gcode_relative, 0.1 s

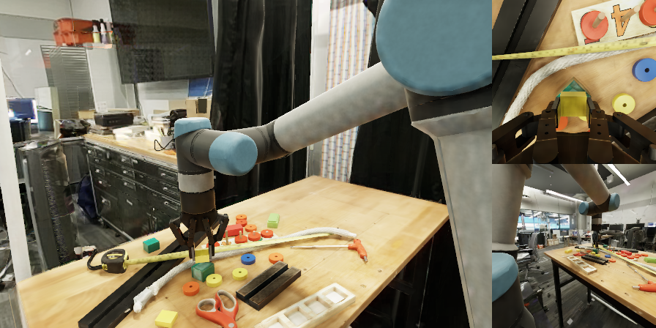R 575 133 66, 0 0 -100, -55 -83 0, 30. Camera 47 468 424, 72 -65 -24, -68 -73 -3

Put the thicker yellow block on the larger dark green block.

G91 G1 X-0.2 Y-0.4 Z-1.7 A0.0 B0.0 C0.0 S0.0
